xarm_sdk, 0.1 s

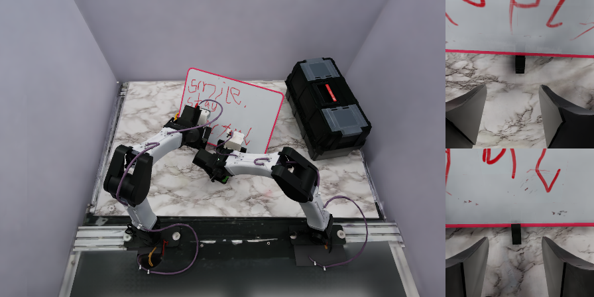R 314 -1 58, 81 -34 -48, -39 -92 -1, 60. L 369 148 64, 51 -21 -84, -38 -93 1, 65. Camera -163 42 954, 49 0 -87, -1 -100 0
right.set_servo_cartesian([314.1, -1.3, 58.5, -178.9, -61.3, -24.0])
right.set_gripper_position(558)
left.set_servo_cartesian([368.7, 147.8, 63.6, 179.5, -33.2, -21.8])
left.set_gripper_position(597)

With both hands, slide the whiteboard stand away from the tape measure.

right.set_servo_cartesian([313.2, 1.2, 65.1, -181.9, -64.5, -22.2])
right.set_gripper_position(553)
left.set_servo_cartesian([374.9, 142.1, 68.3, 180.0, -33.0, -23.6])
left.set_gripper_position(589)
